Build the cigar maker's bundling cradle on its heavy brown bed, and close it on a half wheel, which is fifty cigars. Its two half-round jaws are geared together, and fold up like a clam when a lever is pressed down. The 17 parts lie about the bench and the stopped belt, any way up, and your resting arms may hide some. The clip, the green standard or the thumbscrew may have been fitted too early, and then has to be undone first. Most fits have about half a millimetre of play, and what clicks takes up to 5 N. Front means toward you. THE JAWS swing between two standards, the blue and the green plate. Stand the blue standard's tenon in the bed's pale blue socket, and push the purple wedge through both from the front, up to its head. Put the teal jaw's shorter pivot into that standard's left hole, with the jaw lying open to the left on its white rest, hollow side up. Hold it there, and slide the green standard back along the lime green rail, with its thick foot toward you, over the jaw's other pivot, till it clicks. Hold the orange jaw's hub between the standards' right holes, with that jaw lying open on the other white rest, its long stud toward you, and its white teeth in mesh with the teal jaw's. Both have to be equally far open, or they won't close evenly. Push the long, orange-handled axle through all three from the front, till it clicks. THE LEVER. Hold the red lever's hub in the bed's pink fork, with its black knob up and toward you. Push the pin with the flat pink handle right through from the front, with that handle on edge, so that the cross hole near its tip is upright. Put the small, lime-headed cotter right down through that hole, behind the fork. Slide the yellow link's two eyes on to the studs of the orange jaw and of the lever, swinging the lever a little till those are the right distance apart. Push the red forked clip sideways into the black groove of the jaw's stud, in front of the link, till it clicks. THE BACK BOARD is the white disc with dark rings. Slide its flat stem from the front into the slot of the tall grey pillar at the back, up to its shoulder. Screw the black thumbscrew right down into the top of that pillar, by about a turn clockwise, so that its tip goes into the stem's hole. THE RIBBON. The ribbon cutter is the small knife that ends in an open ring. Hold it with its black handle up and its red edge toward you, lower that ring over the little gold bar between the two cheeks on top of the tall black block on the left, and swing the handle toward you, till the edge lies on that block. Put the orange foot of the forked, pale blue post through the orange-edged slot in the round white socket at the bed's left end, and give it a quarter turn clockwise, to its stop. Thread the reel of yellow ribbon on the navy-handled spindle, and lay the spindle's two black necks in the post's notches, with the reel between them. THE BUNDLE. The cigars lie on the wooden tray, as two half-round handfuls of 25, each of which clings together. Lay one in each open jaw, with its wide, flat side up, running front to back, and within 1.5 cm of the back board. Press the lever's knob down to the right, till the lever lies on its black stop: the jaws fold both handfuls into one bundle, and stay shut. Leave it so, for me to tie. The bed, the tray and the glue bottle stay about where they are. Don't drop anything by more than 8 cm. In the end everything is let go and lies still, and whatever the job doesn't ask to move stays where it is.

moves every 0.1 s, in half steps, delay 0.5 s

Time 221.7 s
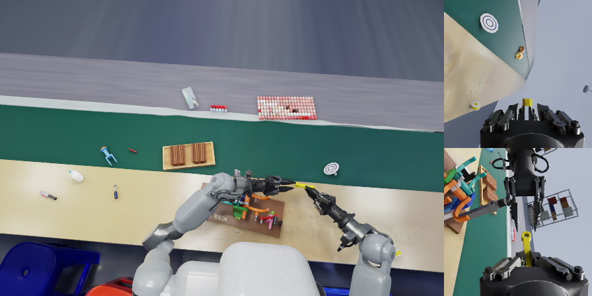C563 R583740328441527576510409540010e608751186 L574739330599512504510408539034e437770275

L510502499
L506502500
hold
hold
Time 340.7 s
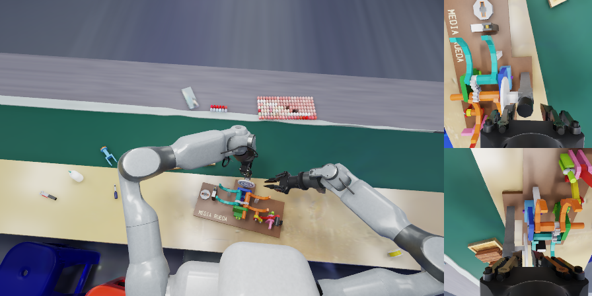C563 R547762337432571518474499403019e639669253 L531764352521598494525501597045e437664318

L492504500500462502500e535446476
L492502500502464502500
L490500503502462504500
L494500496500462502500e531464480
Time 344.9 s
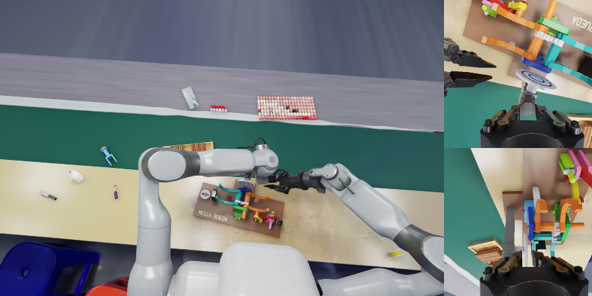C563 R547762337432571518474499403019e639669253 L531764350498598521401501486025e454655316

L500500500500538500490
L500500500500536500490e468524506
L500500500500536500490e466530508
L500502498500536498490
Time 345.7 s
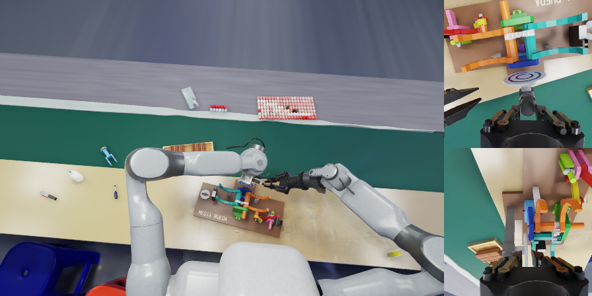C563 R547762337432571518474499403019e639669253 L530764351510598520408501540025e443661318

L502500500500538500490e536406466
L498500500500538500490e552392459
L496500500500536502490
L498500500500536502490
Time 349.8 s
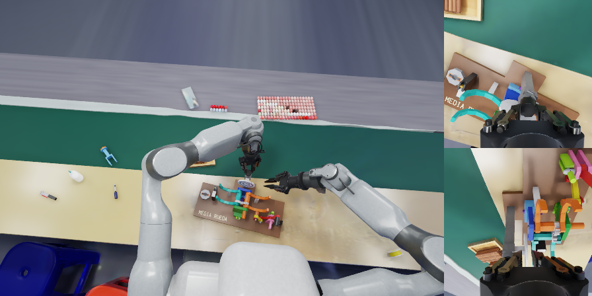C563 R547762337432571518474499403019e639669253 L531765351504598479597501524031e454665320

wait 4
L500484500500492498500e492484495
L504444496503474490500e465444478
L500400494509456481500e433402454
L489378491511446479500e416384433
L479392485509450483500e421398429
L479432485505468490500e449434445
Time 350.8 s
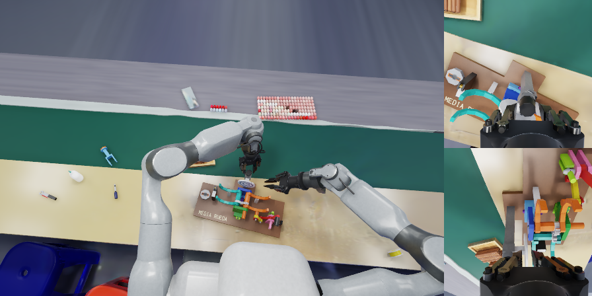C563 R547762337432571518474499403019e639669253 L532764351505598479597501525040e453663319

L487476489502488496500e478472475
L496500494
L498504498
hold
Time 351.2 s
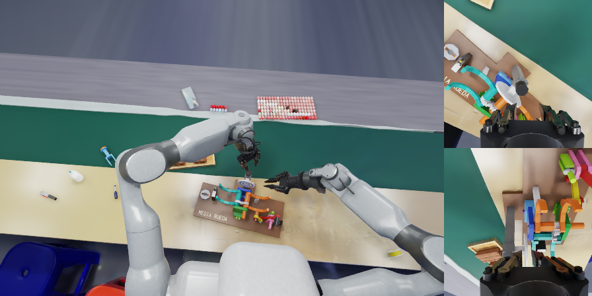C563 R547762337432571518474499403019e639669253 L532744351524596489582486555040e442648311

hold
L496502506500498500500e496500498
L487502523504494494500e482502497
L473502548505486486500e462506494
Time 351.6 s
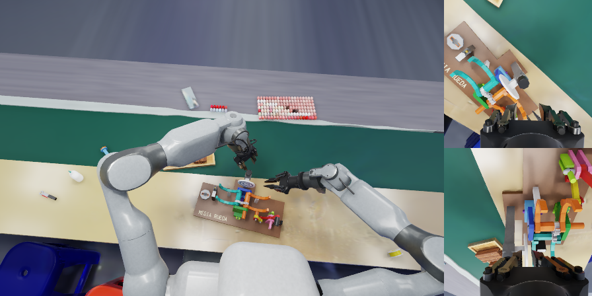C563 R547762337432571518474499403019e639669253 L530738349528596493576482563040e436640305

L452504569507478480500e441512490
L437504584509472475500e427518486
L418506595510468471500e413524479
L400510602512464467500e404530474
L378516602514460465500e398538464
L362520595514456463500e393544457
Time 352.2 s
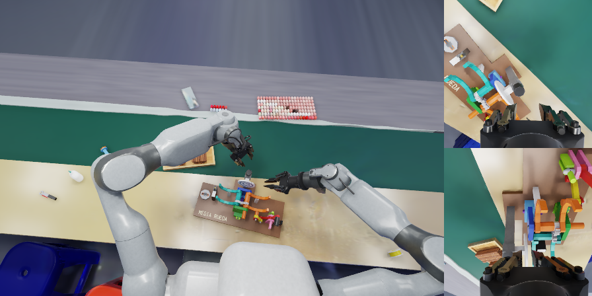C563 R547762337432571518474499403019e639669253 L526739356535594498570475567040e430642304

L345526584514452463500e395550448
L334530570514450463500e398556440
L327538553514448463500e404562434
L324542535512448465500e413564429
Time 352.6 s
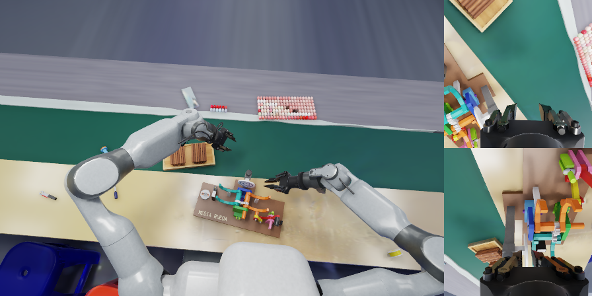C563 R547762337432571518474499403019e639669253 L509739377554582517544455578040e413647299

L324550513510450467500e423566427
L332552498510452469500e433564426
L345554484510454471500e446562429
L364552472509458475500e456556433
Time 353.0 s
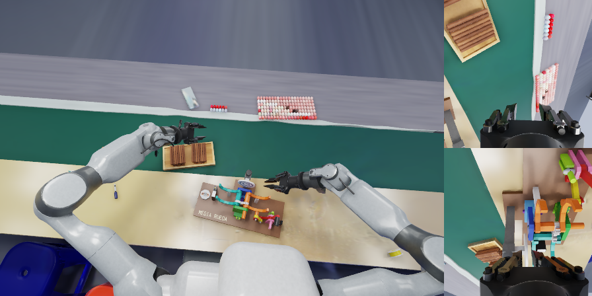C563 R547762337432571518474499403019e639669253 L477742395563562547501439579040e392657289

L384552465505462478500e466550440
L408542466503470482500e475540451
L436532472503478488500e484530465
L463518484502486494500e491518479
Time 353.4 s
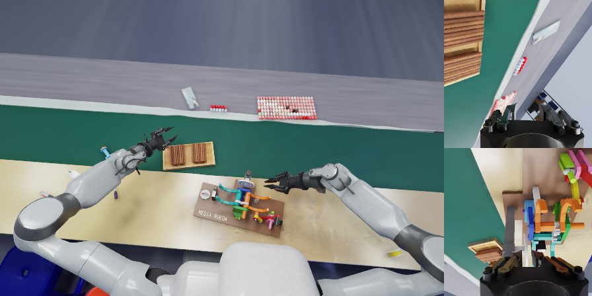C563 R547762337432571518474499403019e639669253 L441751398553541574459437566040e377670274

L490508493e498508492
hold
hold
hold
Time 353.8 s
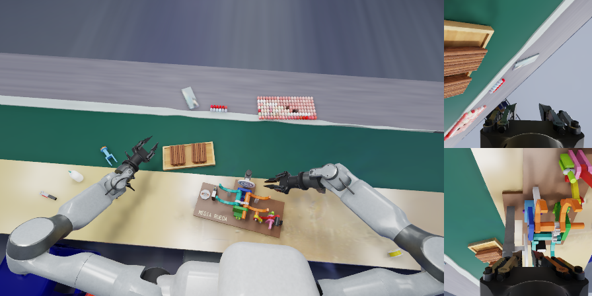C563 R547762337432571518474499403019e639669253 L419760392538531587435442549040e370679263

hold
L488498503502496498500e500502498
L451492515502486496500e498504492
L399488526502470492500e495508484
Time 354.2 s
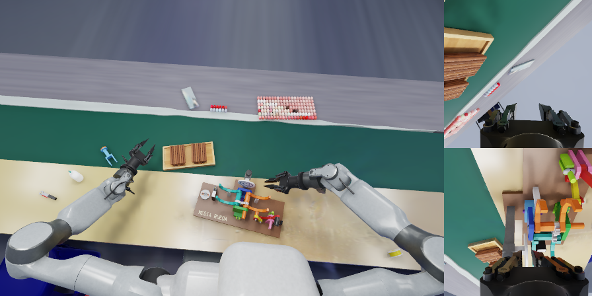C563 R547762337432571518474499403019e639669253 L416761390535531589432443546040e369681261

L348480531503454490500e492512474
L307482524503442486500e490518469
L272486508503432482500e490522465
L249496483501424478500e490528461
L240512450500420474500e491532458
L246530417498418470500e493536458
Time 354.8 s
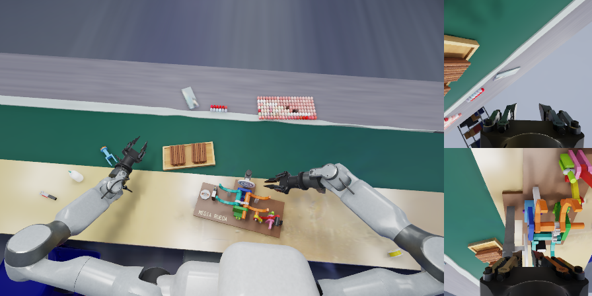C563 R547762337432571518474499403019e639669253 L406760393526529592425445538040e369682259

L263554388496418466500e494540460
L294570370496422464500e496546462
L329588354494426460500e498542468
L371598352492432460500e500544470
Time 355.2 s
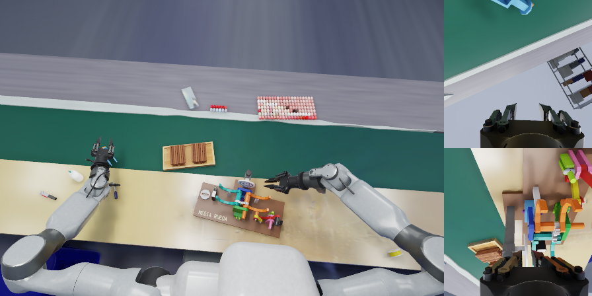C563 R547762337432571518474499403019e639669253 L355758393478528594409459491040e366688251

L407612355493436456500e503548476
L442608369494446460500e503544480
L469590394494456464500e505536484
L489574417496466470500e503530490
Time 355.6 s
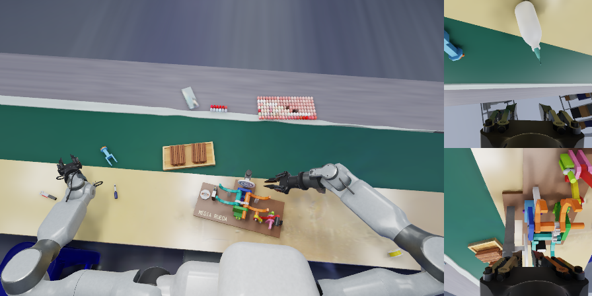C563 R547762337432571518474499403019e639669253 L311771369439542568421480441040e365696244

L496554442497476478500e503522492
L500534466497486488500e502514496
L497510488500494496500e500504500
L498500496
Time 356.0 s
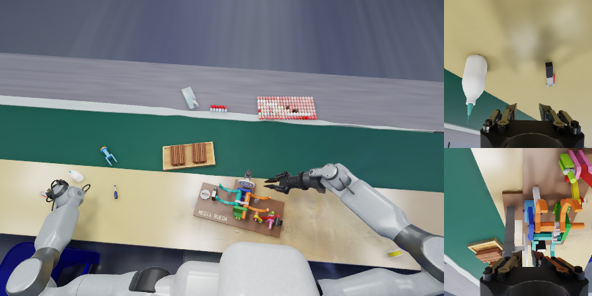C563 R547762337432571518474499403019e639669253 L296791344432562539446495416040e366704239

hold
hold
hold
hold
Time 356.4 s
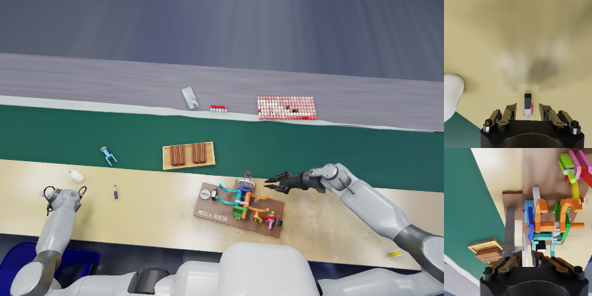C563 R547762337432571518474499403019e639669253 L295803331438574525462500407040e366708237

hold
hold
hold
L494508504500500500483
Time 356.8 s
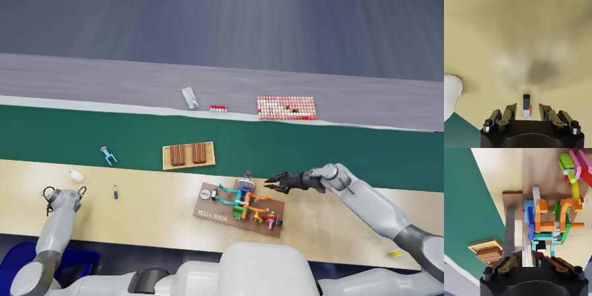C563 R547762337432571518474499403019e639669253 L295803330438574525463500407040e366708237

L490514505500502500483
L490518503500500500488
L488516501e513556491
L490514505e515560489
L492514502502500500500
L492506504
L494508502e510530497
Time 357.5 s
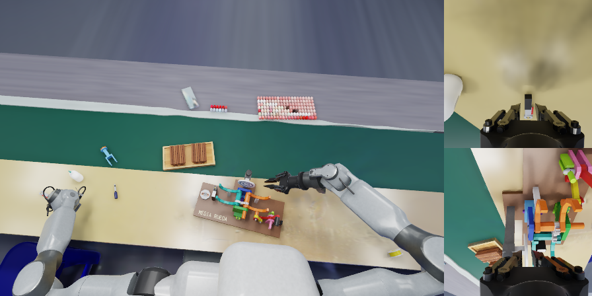C563 R547762337432571518474499403019e639669253 L294804331438574526462500408026e367711238

L494510500e514538497
L494510500
L492506502
L494508504
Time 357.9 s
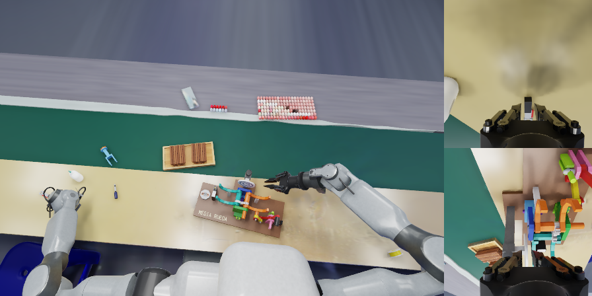C563 R547762337432571518474499403019e639669253 L292807332438574526461500408025e369719237

L496512500e512528503
L494510500e512530503
L494510502
L492506504
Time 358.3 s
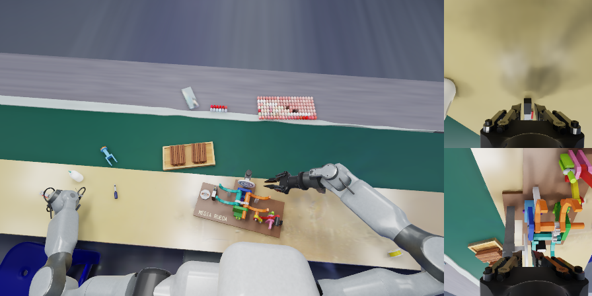C563 R547762337432571518474499403019e639669253 L291808332438574526461500408025e371724237

L494508502
L496512500
L498506498e510524501
L500504498e510520499
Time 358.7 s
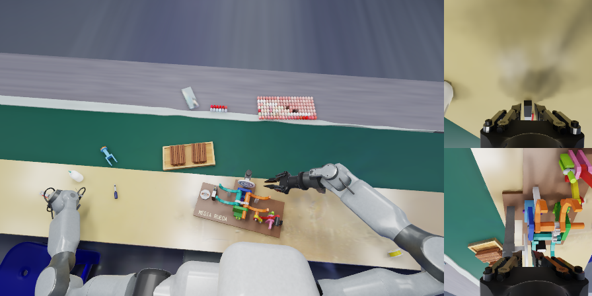C563 R547762337432571518474499403019e639669253 L290810333438574526461500408025e373728238

hold
hold
hold
L500500500500500498475
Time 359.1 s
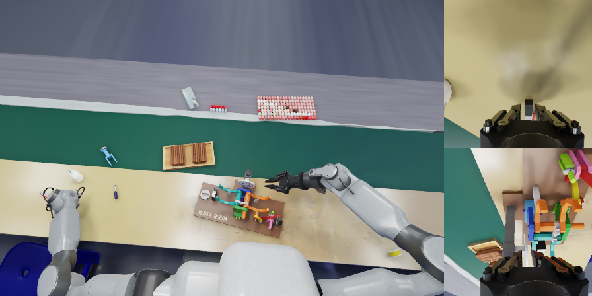C563 R547762337432571518474499403019e639669253 L288811333438574526461500408025e373730239

L500500500500500498475
L498500500500500500485
L500500500500500500487
L500500500500500500487
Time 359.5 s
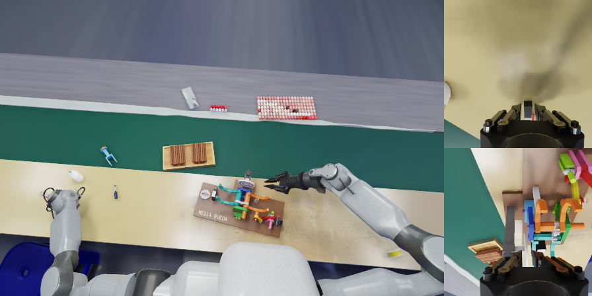C563 R547762337432571518474499403019e639669253 L289812333438574526461500408025e374732239

L502500500500500500487
hold
hold
hold
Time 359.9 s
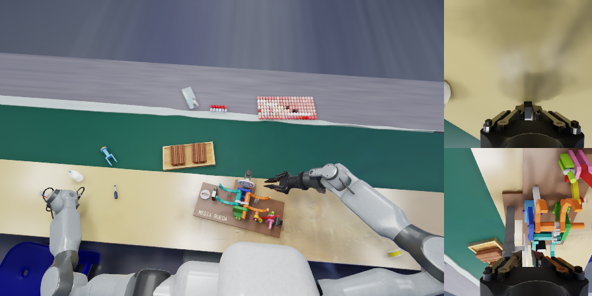C563 R547762337432571518474499403019e639669253 L289812333438574526462500408013e374731239

hold
L500496502e500498500
L500484506506498500490e496492494
L501464512514494497490e491482489
L503442520520492495490e487472483
L512424531524492493490e483462481
L523410543526494492490e481452481
L539400554529496490490e481446483
L562398564529496486490e481440487
L589400575527498482490e482436495
L617404585527502478490e484434503
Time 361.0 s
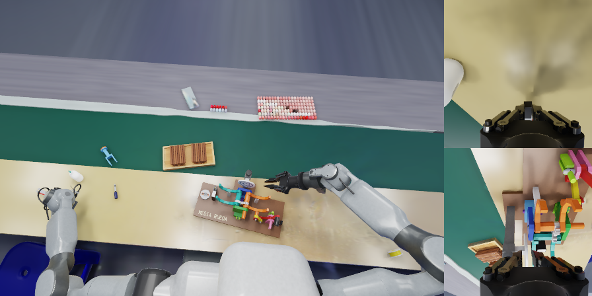C563 R547762337432571518474499403019e639669253 L290804336439573531467512406013e372727236

L646416585522506475490e487434511
L673434581516510471490e489436521
L699454572510512467490e492442531
L718474557502514464490e494448536
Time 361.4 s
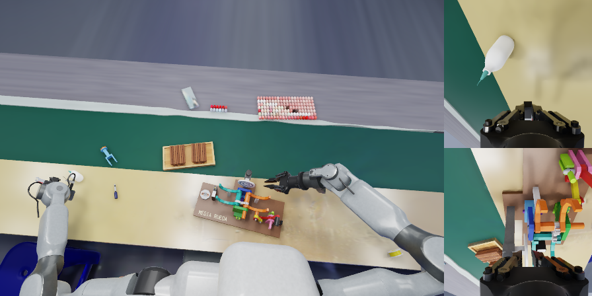C563 R547762337432571518474499403019e639669253 L299785347444571543474534410013e369716234

L731490536496516464490e499456542
L729502516492516466490e501464542
L724514494488516467490e503472542
L705518477484514469490e504480540
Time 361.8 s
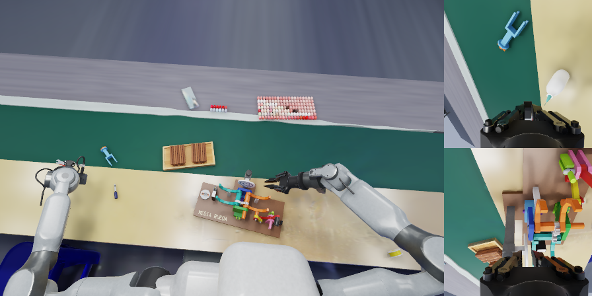C563 R547762337432571518474499403019e639669253 L330769363461574555481552417013e366704236

L678518465484514473490e504486536
L646516463485512479490e504494530
L604512466487508485490e503498524
L563506480494506492490e503498514
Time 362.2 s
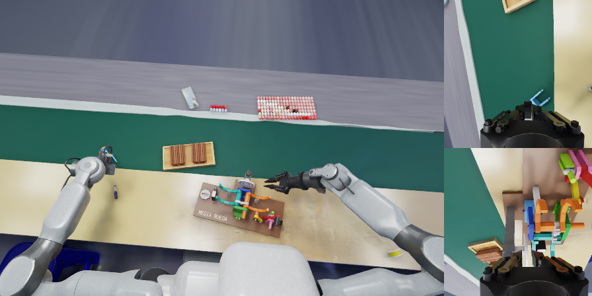C563 R547762337432571518474499403019e639669253 L375768369487583554488553416013e365695244

L524502493e500500506
L506502498
hold
hold
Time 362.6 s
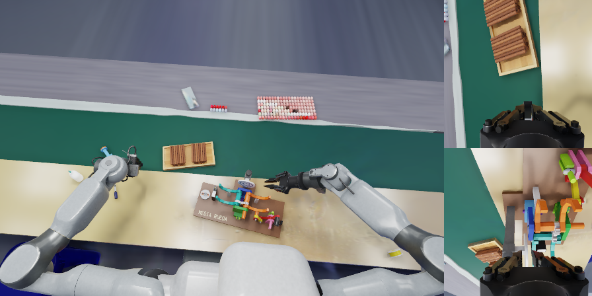C563 R547762337432571518474499403019e639669253 L408771363507589545490546412013e366692251

hold
hold
L510500499498500498490e500498506
L540500498491504491490e505494524
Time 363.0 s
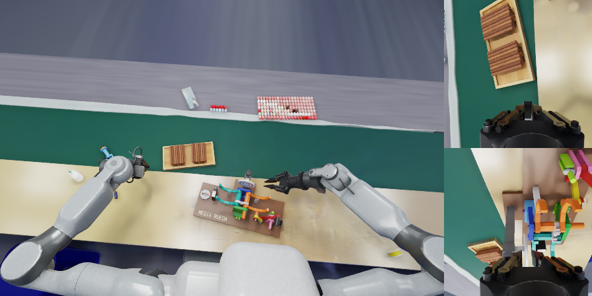C563 R547762337432571518474499403019e639669253 L414771361509590543490544411013e366692253

L582502495485508483490e511492547
L620500493478512475490e518494567
L655498480472516468490e525500583
L681492471467518460490e532508590
L694482458463518456490e540518594
L695470450463520456490e544528589
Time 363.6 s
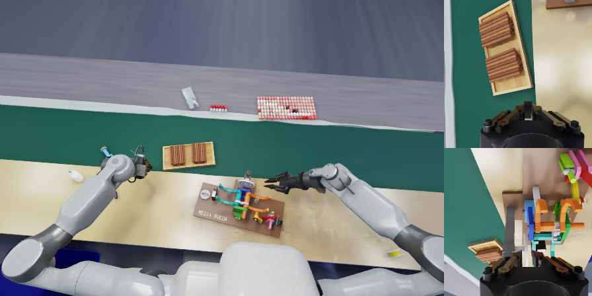C563 R547762337432571518474499403019e639669253 L420772360515591539490541409013e367691256

L683460447465520456490e545536579
L655456446467516460490e542538564
L616460457474512470490e533532546
L569472476485508481490e522522529
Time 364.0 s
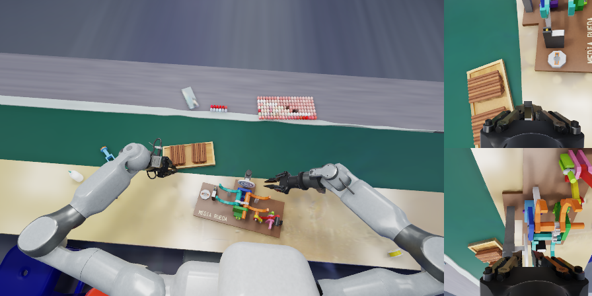C563 R547762337432571518474499403019e639669253 L454770354541590516488523403013e373692272

L526488492496502492490e509510511
L504498502
hold
hold
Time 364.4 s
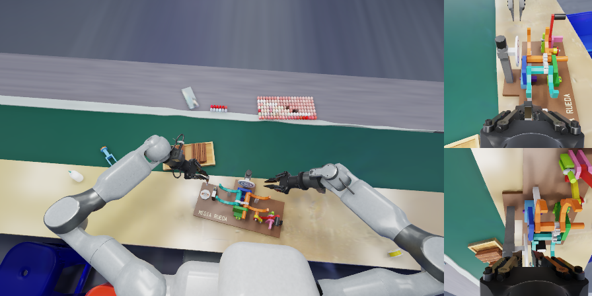C563 R547762337432571518474499403019e639669253 L489761342566574488479504402013e380698286

hold
L500504500
L500508500
L500510500500500502490
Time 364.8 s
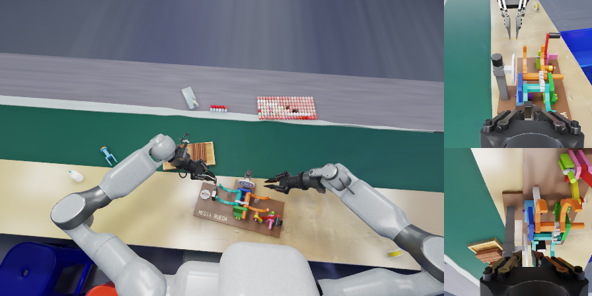C563 R547762337432571518474499403019e639669253 L494759341570570484477501403013e383700289

L500510500
L500512500
L498510500
L498510500
L500510500500500502490
L500508500
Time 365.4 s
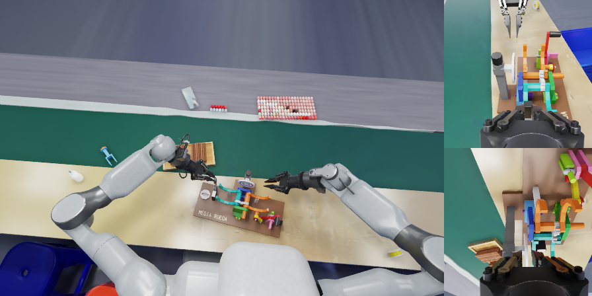C563 R547762337432571518474499403019e639669253 L494760341570570484477501403013e383701289

L500506500
L500506500
L500508500
L498508500
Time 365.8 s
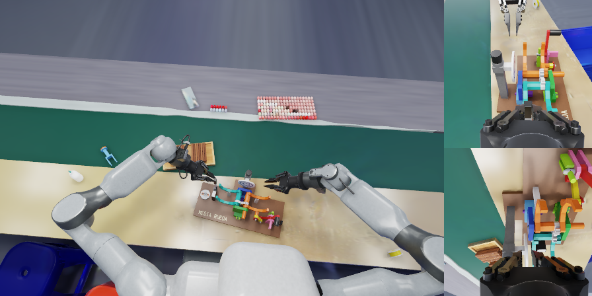C563 R547762337432571518474499403019e639669253 L494762341569570484477501403013e383701289

L498508500
L498508500
L498508502
L498508502
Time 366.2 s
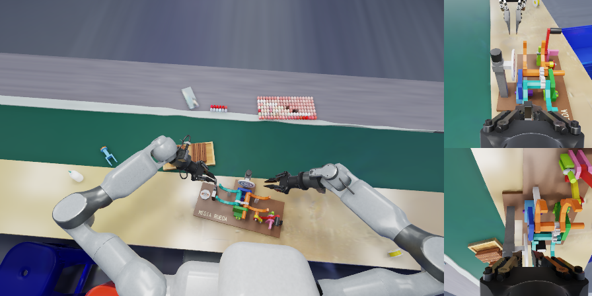C563 R547762337432571518474499403019e639669253 L495763340569571484477501403013e383701290

L498510502
L498510500
L498508500
L498508500
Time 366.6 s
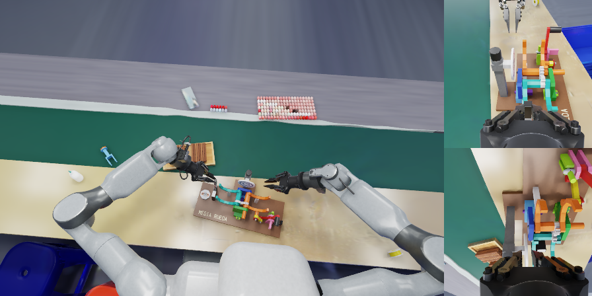C563 R547762337432571518474499403019e639669253 L495764340569571484477501403013e383701290

L498508500
L498508500
L498508500
L498508500
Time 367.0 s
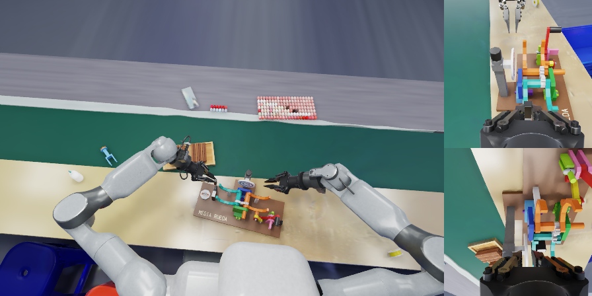C563 R547762337432571518474499403019e639669253 L495764340569570484477501403013e383702290

L498508500
L498508500
L498508500
L498508500
L498508500
L498508500
L498502500
L496494500
L496496500
hold
L500502500
L500504500
L500506500
L500506500
L498508500
L498510500
L500510500
L500508500
hold
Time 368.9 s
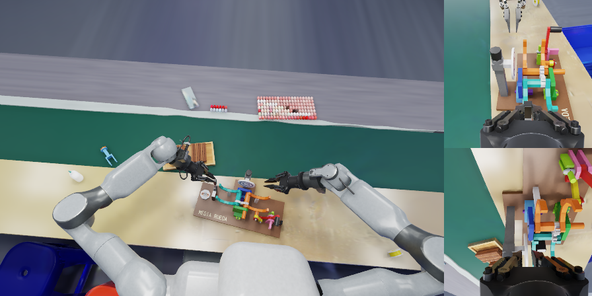C563 R547762337432571518474499403019e639669253 L494764341569571484477501403013e383701289

hold
hold
L500506500
L500510500
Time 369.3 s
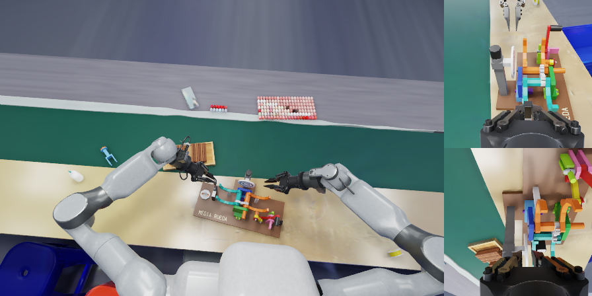C563 R547762337432571518474499403019e639669253 L494765341569571484477501403013e383702289

L500510500
L500510500
L500508500
L500508500
L500506500
L500508500
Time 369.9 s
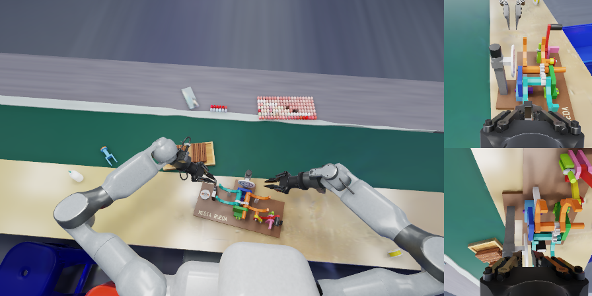C563 R547762337432571518474499403019e639669253 L494766341569571484477501403013e383702290

L500508500
L500506500
L500506500
L500506500
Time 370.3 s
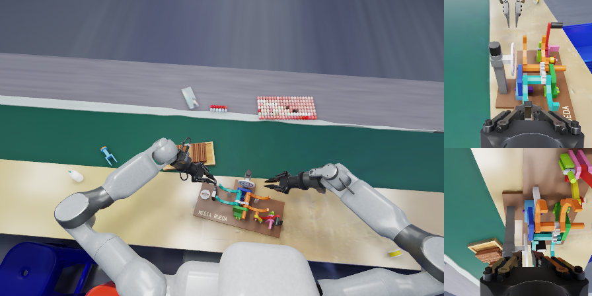C563 R547762337432571518474499403019e639669253 L494767341569571484477501403013e383703290

L500504500
L500504500
L500506500
L500506500
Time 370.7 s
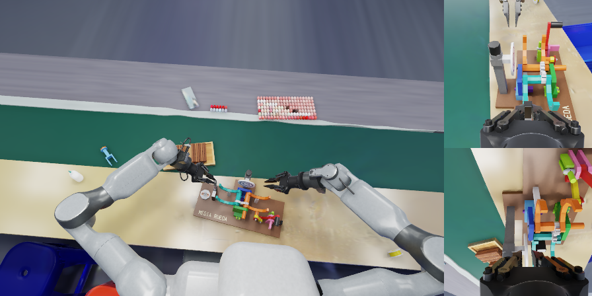C563 R547762337432571518474499403019e639669253 L494768341569571484477501403013e383703290

L500504500
L500504500
L500504500
L500504500
L500504500
L500504500
L500506500
L500510500
L500508500
L498508500
L498508500
L498508500
L498508500
L498508500
L498508500
L496508500
L496508500
L498508500
L498508500
L496508500
L496508500
L496504496504500498490
L496500492510500495490
L495502486518500493490
L495504480526500492490
L495506478530498494490
L495506476532500494490
